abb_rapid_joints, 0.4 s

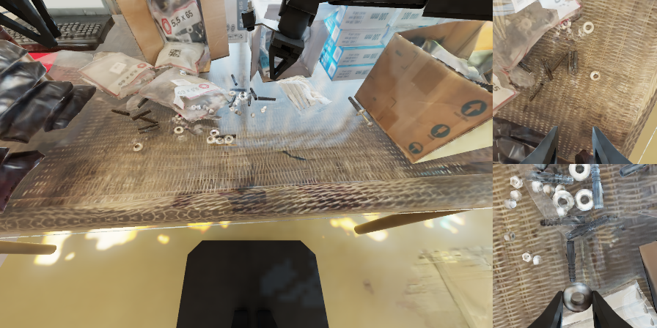R joints -97 20 106 -67 -97 36 66, 640 -47 82, 1 22 -97, 99 -14 -3, 23. L joints 129 -63 -118 97 110 -39 -86, 497 309 224, 8 -16 -98, -94 -34 -2, 26. Torso joints 140. Base. Camera 219 26 332, 50 0 -86, 0 -100 0
T_ROB_R: MoveAbsJ [-97.3,19.7,105.9,-66.6,-96.7,36.4,66.5], vmax, fine, tool0;
T_ROB_R: g_MoveTo 23.0;
T_ROB_L: MoveAbsJ [128.7,-62.7,-117.8,96.8,110.2,-39.3,-85.6], vmax, fine, tool0;
T_ROB_L: g_MoveTo 26.5;
Set_torso [140.0];
Set_base [0.0,0.0,0.0];

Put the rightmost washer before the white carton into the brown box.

T_ROB_R: MoveAbsJ [-101.0,26.5,105.9,-76.5,-99.2,29.8,68.7], vmax, fine, tool0;
T_ROB_R: g_MoveTo 0.0;
T_ROB_L: MoveAbsJ [126.0,-61.7,-117.8,93.1,108.4,-46.4,-85.2], vmax, fine, tool0;
T_ROB_L: g_MoveTo 27.8;
